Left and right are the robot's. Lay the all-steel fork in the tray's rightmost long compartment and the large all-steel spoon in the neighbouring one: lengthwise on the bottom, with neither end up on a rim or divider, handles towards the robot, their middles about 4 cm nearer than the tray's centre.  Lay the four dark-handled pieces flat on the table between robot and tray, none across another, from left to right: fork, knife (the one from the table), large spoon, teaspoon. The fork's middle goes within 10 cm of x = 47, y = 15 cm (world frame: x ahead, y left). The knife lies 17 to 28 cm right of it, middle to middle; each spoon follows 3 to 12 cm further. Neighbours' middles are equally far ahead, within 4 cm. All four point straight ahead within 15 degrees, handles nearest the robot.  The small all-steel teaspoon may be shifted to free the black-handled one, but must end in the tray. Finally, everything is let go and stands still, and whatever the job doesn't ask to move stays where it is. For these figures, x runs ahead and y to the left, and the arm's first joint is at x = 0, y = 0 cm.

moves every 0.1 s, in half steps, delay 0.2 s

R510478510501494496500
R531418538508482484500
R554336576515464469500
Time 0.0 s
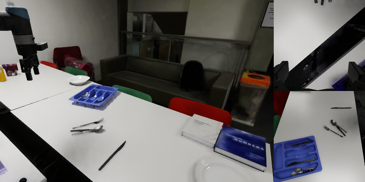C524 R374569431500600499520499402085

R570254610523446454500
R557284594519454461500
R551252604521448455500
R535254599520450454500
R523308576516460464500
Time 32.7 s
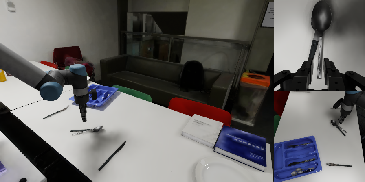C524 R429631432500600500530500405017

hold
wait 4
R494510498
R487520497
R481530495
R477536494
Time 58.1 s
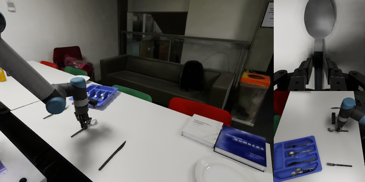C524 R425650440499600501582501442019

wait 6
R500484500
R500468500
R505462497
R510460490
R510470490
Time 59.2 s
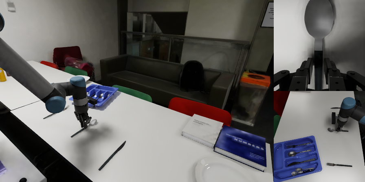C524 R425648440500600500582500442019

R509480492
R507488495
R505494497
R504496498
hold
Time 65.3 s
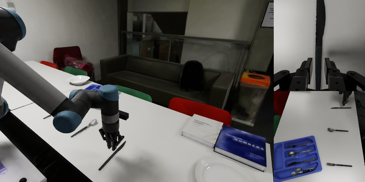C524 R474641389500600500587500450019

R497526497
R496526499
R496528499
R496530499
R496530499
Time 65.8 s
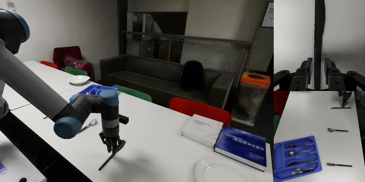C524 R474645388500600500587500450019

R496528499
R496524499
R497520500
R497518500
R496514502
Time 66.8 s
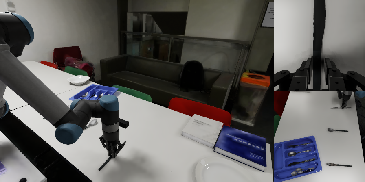C524 R474651388500600500587500450019

R496504502500502500481
R497504500500502500481
R497504500500502500481
R497504500
R496502502499500502488
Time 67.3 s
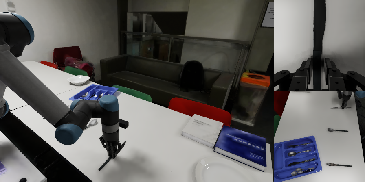C524 R474651388500600500586500449012

R496502502499500502487
R496502502499500502487
R497502500
R497502500
R497502500
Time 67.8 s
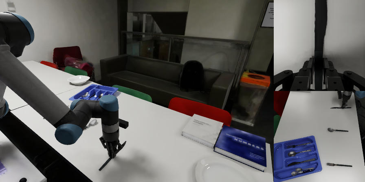C524 R474651388500600500586499449013

R497502500
R497494500
R497486500
R497474500
R497464500
R491450508
R483440517
R486448517
R487460515
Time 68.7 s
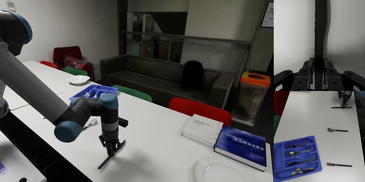C524 R473647388499600500586500449013

R492474509
R495484506
R497488503
R499492502
R499492502
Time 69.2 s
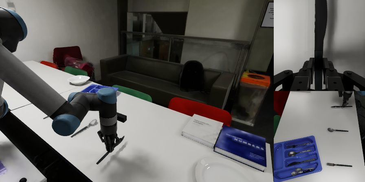C524 R471643390500600500586500449013

R499496502
hold
hold
hold
hold
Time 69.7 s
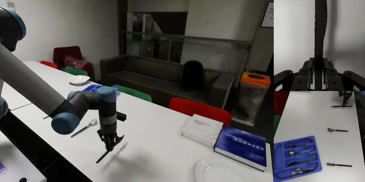C524 R471642390500600500586500449013

hold
R490500518
R461500566500502500490
R415500632500504500490
R357500699500506500490
R372500674
R326500702500508500490
R365500648
R317500668500508500490
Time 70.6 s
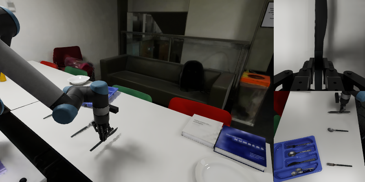C524 R456642412500600500585500447013

R280502673500508500490
R314502637500506500490
R297502631500506500490
R307504605500506500490
R336504583
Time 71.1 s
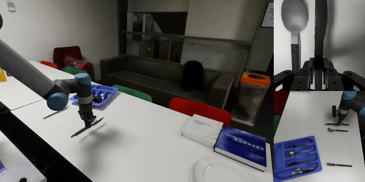C524 R428643437499600499583500444013

R382502556
R426502533
R460500517
R481500508
R492500504
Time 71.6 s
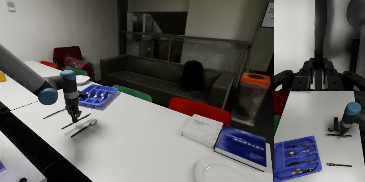C524 R408643446499600499582500442013

hold
hold
hold
hold
hold
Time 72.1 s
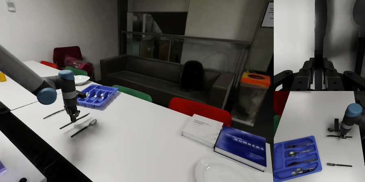C524 R407643447500600499582500442013

R502512501
R502524501
R500536500
R500544500
R498540499
R498536499
R498530499
R498522499
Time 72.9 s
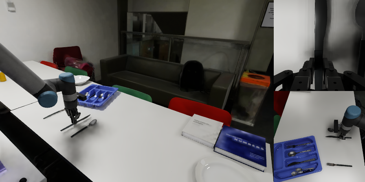C524 R408648447500600500582500442013

R498516499
R497512497499500502514
R497508497499500502507
R497506497499500502507
R498504499500500500507
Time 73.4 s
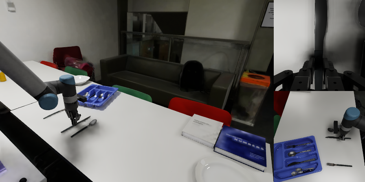C524 R407650447500600500582500442013

hold
hold
hold
hold
hold
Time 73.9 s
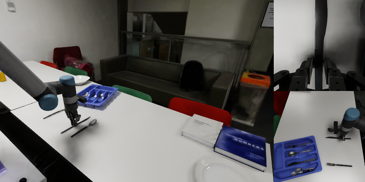C524 R407651447500600499582500442019

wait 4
R500480500
R500460500
R498438519
R495420537
R497434539
R497450532
R499470520
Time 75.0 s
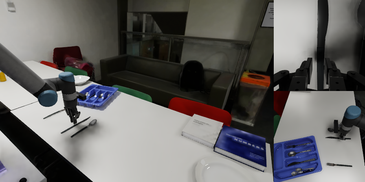C524 R407644449499600499582500442019

R501484511
R502490507
R502494504
R502496504
hold
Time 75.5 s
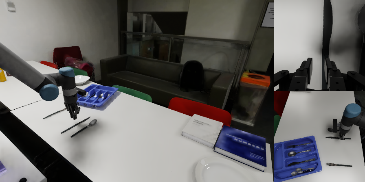C524 R406640451500600499582500442019

hold
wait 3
R502500510
R511496540500496500500
R521492587500492500500
R527488644500486500500
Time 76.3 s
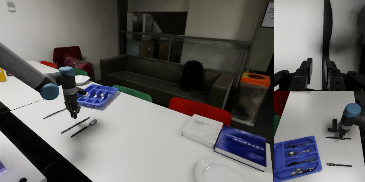C524 R407640453500600500582500442019

R525486702499480502500
R512486753499476502500
R503492710499480502500
R482494736500478500500
R456498754500478500500
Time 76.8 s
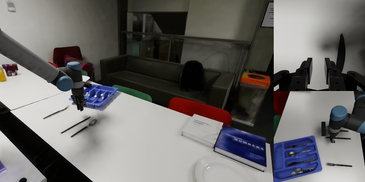C524 R411637479500600500587500450019

R457502703500482500500
R435504721499480502500
R415508720499480502500
R399510720499480502500
R394512701499482502500
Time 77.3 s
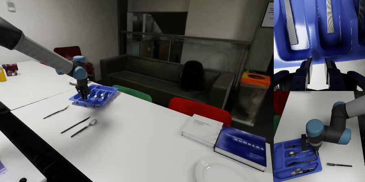C524 R405636513500600500591500459019

R410512657499486502500
R436512603499490502500
R459512559500494500500
R477510528
R488510511
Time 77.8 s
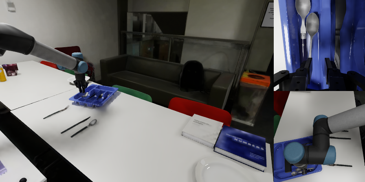C524 R392636538500600500594500467019

R493510505
R499508502
R500508500
R500506500
hold
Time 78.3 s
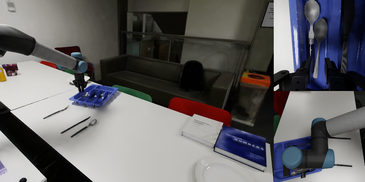C524 R391637539500600500594500467019

hold
hold
hold
hold
R503508500500500500481
R503518500500500500481
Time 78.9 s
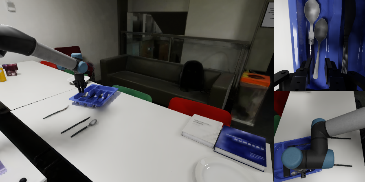C524 R391638539500600500594500467019

R503530500500500500481
R503540500
R503544497499500502491
R503546497
R501544496
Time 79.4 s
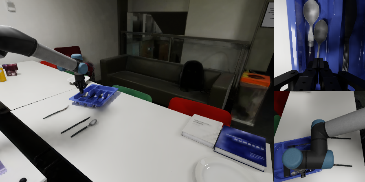C524 R391641540500600500594500467001

R501542496
R499538494
R499530494
R499526494
R499522494
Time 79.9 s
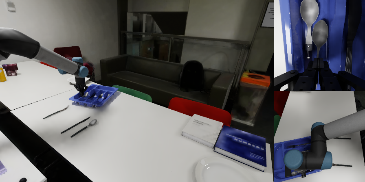C524 R391646540500600500594500467001

R498520496
R500516497
R500514497
R498512496
R498508496
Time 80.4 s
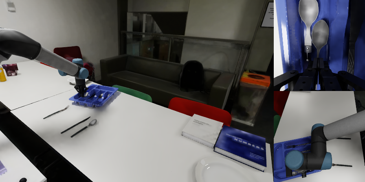C524 R391649540500600500594500467001

R500506497
R502506494500492500499
R505504494500486500499
R509504492500480500499
R512504492500476500499
R511502493500480500499
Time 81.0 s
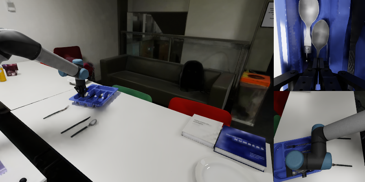C524 R392650539500600500596500470001

R511502493499480502499
R511502493499482502499
R508502494499486502499
R505502494499490502499
R504496495
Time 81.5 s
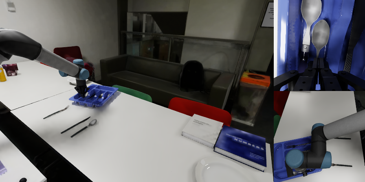C524 R393650539500600500598500481001

R504490495
R501484496500504500499
R500478497500508500499
R497478500500510500514
R496478499500512500510
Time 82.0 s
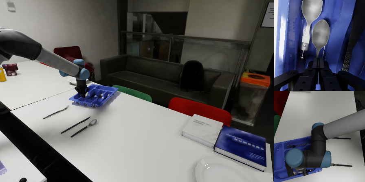C524 R393649539500600500598500482001

R497482500500510500510
R497484500500506500510
R499486502
R500488503
R500488503
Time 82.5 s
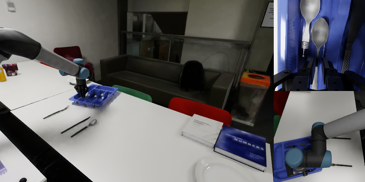C524 R393648538499600499597501478011

R500488503
R500488503
R500490503
R500494503
hold
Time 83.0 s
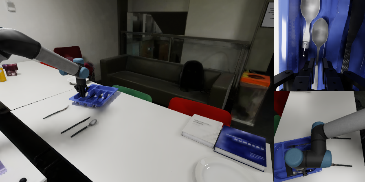C524 R393647538499600500597501478011

hold
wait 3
R499506504500510500500
R498510509500520500500
R498514509500520500500
R498518506500516500500
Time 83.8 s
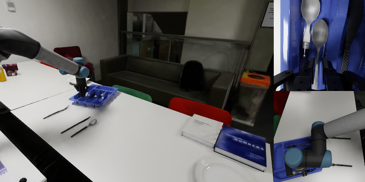C524 R393646539500600500597500476011

R497522503500510500500
R499524502
R500524500
R498524499
R498522496
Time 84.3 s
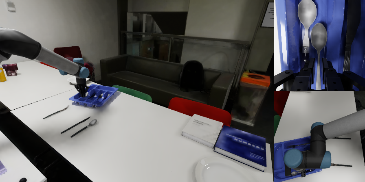C524 R393647540500600501595500469011

R498520496
R498518496
R498518496
R497516495
R497516495
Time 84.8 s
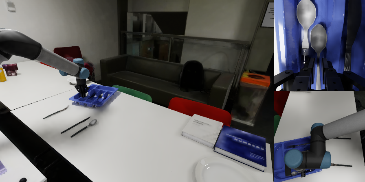C524 R393648540500600501595500469011

R498514496497500500489
R498510496497500500489
R500506497497500500489
hold
hold
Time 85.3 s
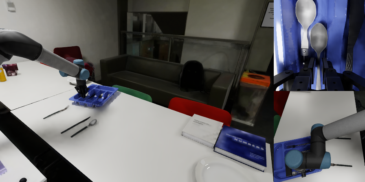C524 R393650540500600500595500469005

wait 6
R500492500
R500484500
R500440500
R500398500
R500400503
R502416504
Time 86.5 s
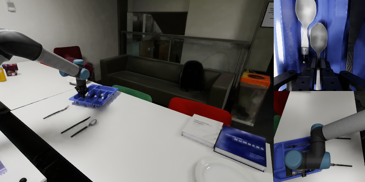C524 R392648539499600498595500469005

R503440505
R503460505
R503470505
R503478505
R502486504
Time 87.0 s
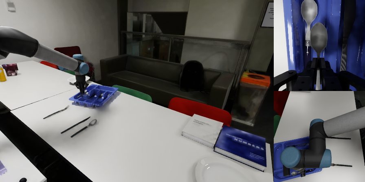C524 R392639539499600498595500469005

R502494501
hold
R500504500
R500506500
R500508500
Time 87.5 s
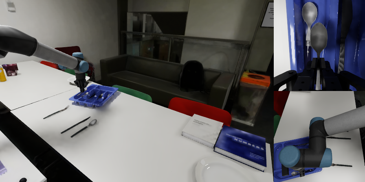C524 R393637540500600499595500469005

R498508499
R498508499
R498508499
R500508497
R500506497
R500506497
R498504499
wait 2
